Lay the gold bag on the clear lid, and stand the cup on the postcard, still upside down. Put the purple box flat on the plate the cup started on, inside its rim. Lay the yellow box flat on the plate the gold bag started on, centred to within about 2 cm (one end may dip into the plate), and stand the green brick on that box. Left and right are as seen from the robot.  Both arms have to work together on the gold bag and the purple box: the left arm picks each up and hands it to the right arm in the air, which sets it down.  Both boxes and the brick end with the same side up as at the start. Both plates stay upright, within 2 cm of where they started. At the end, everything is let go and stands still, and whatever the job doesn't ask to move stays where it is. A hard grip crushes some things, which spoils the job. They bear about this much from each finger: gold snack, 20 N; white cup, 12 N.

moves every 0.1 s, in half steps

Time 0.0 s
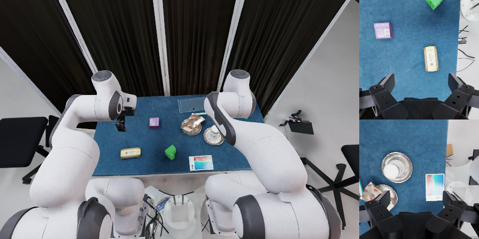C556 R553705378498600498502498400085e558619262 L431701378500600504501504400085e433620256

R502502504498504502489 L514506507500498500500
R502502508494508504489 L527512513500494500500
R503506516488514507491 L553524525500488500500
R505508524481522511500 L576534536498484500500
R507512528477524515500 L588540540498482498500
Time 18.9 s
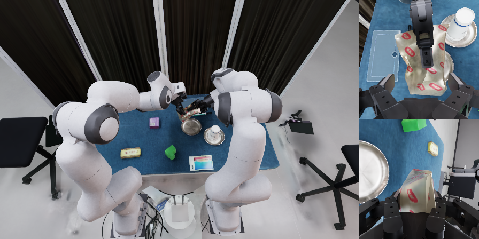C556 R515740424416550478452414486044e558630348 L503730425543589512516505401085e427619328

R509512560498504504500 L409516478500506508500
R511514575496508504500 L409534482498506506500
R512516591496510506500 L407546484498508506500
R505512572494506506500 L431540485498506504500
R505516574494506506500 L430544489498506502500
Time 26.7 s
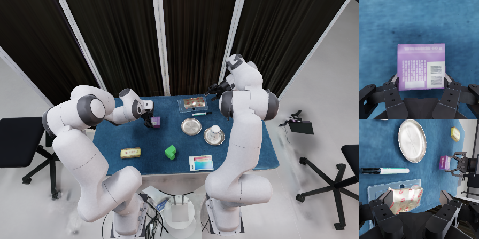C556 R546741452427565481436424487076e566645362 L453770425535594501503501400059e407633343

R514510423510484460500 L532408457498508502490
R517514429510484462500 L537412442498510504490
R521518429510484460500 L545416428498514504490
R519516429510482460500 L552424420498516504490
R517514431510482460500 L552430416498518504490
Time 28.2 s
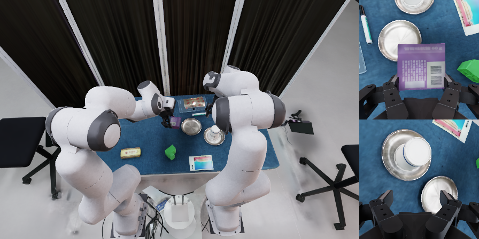C556 R550746419478594473413468462076e554621336 L488742405537593494482501402059e430616320

R517516441512484461500 L515488445500510510490
R514514449512484465500 L502494454500508508490
R514512455511486469500 L492500464500506508490
R514508467513488473500 L487504471500506506490
R513506477513490477500 L485506473500504506490
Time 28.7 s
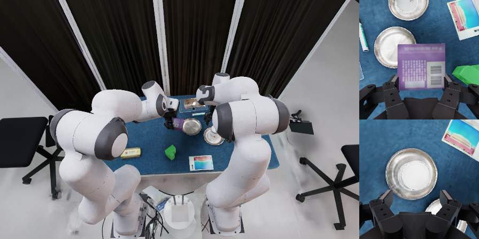C556 R551750408498596474413485453076e553618328 L491740402535593493480501402059e436614315

R513504483511492478500 L487506475500504504490
R510502490511492482500 L487506475
R510500498511494484500 L487506475
R508500500511494486500 L485504479500504506490
R508500500511494486500 L487502487
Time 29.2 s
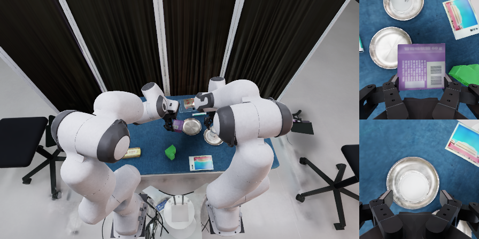C556 R552751403507597475414493450076e553616325 L491741399535593492478500402059e438614313

R508502500511494486500 L488498495
R506500504511494488500 L492498502
R504498510508496490500 L496498504
R503496514508496492500 L500500504
R503496518508496494500 L504500502
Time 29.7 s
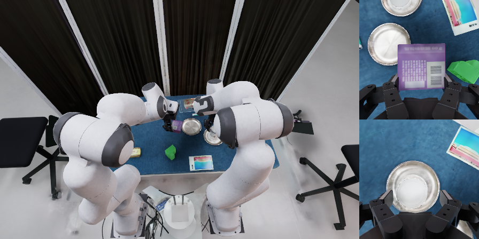C556 R553752401511596476414496448076e553616323 L489741398532594493478500403059e441614311

R505496520508498494500 L506500502
R505496520508498496500 L506500500
R503496516508498496500 L506500502
R501498512 L506500502
R502498506 L506500502
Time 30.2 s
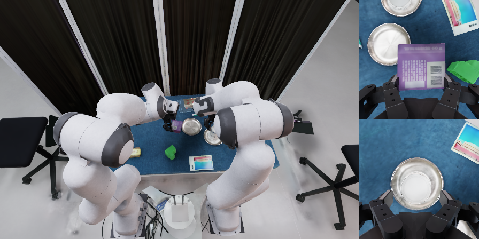C556 R553751403513597479415500447076e553616323 L489741398532594493478500403059e441614311

L506500502
L504498502
L504498504
L502498506
L502498504
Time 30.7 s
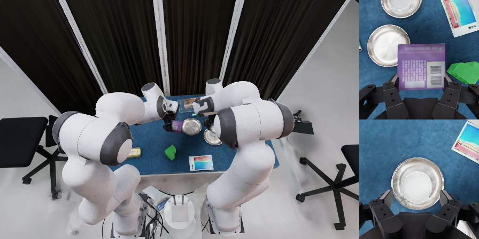C556 R553751403513597480415500447076e553616323 L490741398533594492478500403059e440614312

L500498504
hold
hold
hold
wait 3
R500506498
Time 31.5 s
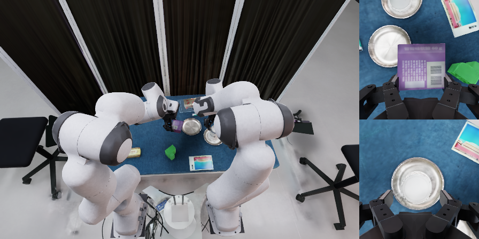C556 R553751403513597480415500447076e553616323 L490741399533594492477500403059e440614312

R502512496
R504518496
R506520496
R506522496
R508524498
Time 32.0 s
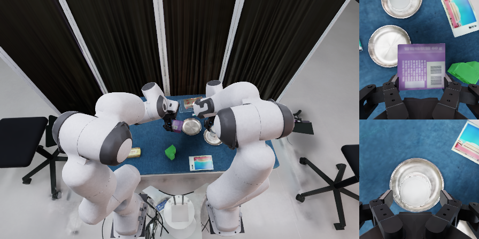C556 R553753402513597480415500447076e553616323 L490741399533594492477500403059e440614312

R508526498
R508530500
R508532500
R508530502
R508528500
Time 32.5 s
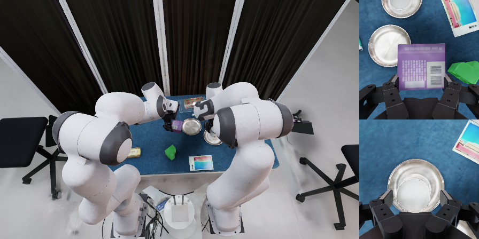C556 R554756401513597481415501447076e552616324 L490741399533594492477500403059e440614312

R508524500
R508520502498500500484
R508516504498500500484
R508514504498500500486
R508514506
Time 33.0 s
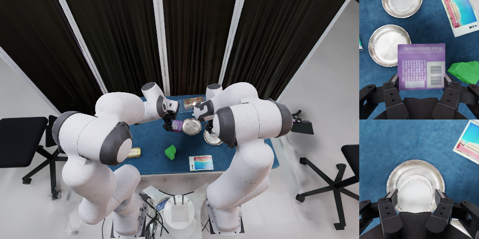C556 R554757400513597480415500447060e552616324 L490741399533594492478500403059e440614312

R508514506
R506512506
R504508506
R500504506
R498500508
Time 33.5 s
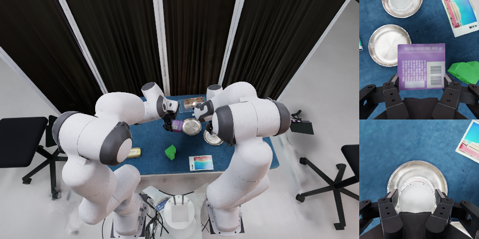C556 R555759400513597480415501447060e552617326 L490741399533594492478500403059e440614312

R496498506
R496498504
R496504502
R496510500
R498514500
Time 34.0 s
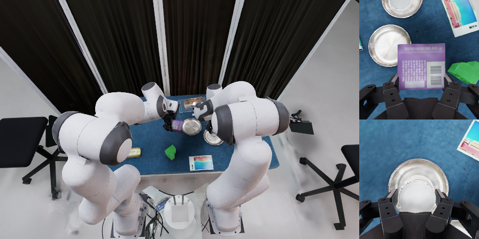C556 R555759401513597480415501447060e552617327 L490741399533594492478500403059e440614312

R498518502
R498520502
R496518502
R496518502
R496516502
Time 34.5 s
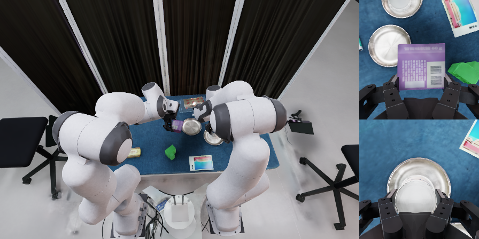C556 R555762401514597480415501447060e551618329 L490741399533594492478500403059e440614312

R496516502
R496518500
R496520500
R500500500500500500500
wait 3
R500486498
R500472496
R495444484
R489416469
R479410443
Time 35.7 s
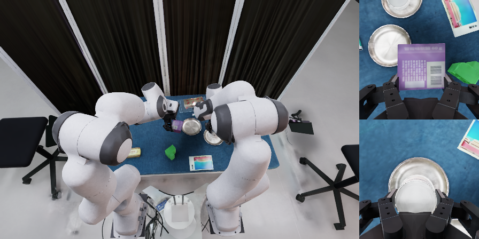C556 R554758402513597480416500446060e552617326 L490741399533594492478500403059e440614312

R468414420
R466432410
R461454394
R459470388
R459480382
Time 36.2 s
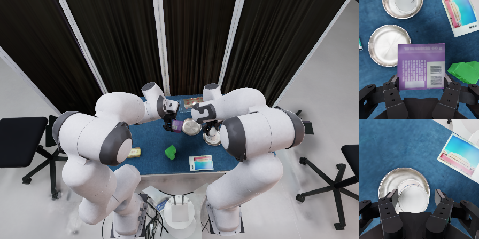C556 R547749391512597480416499446060e556613312 L490741399533594492478500403059e440614312

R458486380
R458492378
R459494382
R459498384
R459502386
